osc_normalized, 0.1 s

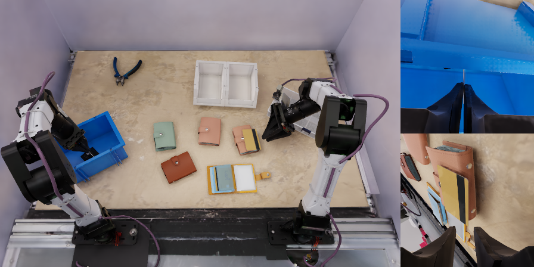R 322 -227 54, -9 75 -65, 6 -65 -76, 22. L 257 391 84, 10 -12 -99, 70 -70 16, 0. Camera -162 10 959, 48 0 -88, 0 -100 0

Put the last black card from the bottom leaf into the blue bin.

[0.000, 0.000, 0.000, 0.000, 0.000, 0.000, 0.47, 0.000, 0.000, 0.000, 0.000, 0.000, 0.000, 0.52]
